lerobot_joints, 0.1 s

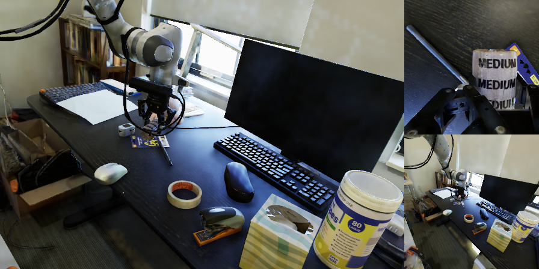R joints 21 41 -9 -97 11 131 -12, 624 158 74, -12 1 -99, -33 94 5, 47. Camera 59 -482 483, 72 54 -43, 65 -75 15
{"j1.pos": 21.3, "j2.pos": 40.7, "j3.pos": -8.7, "j4.pos": -97.1, "j5.pos": 11.0, "j6.pos": 131.3, "j7.pos": -11.6, "grip.pos": 53}

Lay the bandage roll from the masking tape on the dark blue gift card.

{"j1.pos": 24.0, "j2.pos": 48.2, "j3.pos": -9.8, "j4.pos": -85.1, "j5.pos": 8.3, "j6.pos": 122.9, "j7.pos": -5.3, "grip.pos": 8}
